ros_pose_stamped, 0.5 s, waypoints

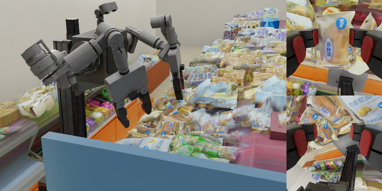R 327 -321 244, -1 46 -89, -63 -69 -36, 106. L 411 204 188, 16 12 -98, 11 -99 -11, 76. Camera 853 -1681 880, -32 88 -34, 94 34 0
right_pose: {position: {x: 0.3266, y: -0.3208, z: 0.2439}, orientation: {x: -0.916, y: 0.322, z: 0.084, w: 0.224}}
right_gripper: {position: 0.1057}
left_pose: {position: {x: 0.4113, y: 0.2040, z: 0.1879}, orientation: {x: -0.994, y: -0.048, z: -0.081, w: 0.058}}
left_gripper: {position: 0.0762}

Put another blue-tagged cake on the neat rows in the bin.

right_pose: {position: {x: 0.3265, y: -0.3208, z: 0.2438}, orientation: {x: -0.916, y: 0.322, z: 0.084, w: 0.224}}
right_gripper: {position: 0.1053}
left_pose: {position: {x: 0.4048, y: 0.1822, z: 0.1929}, orientation: {x: -0.995, y: -0.010, z: -0.092, w: 0.045}}
left_gripper: {position: 0.0748}
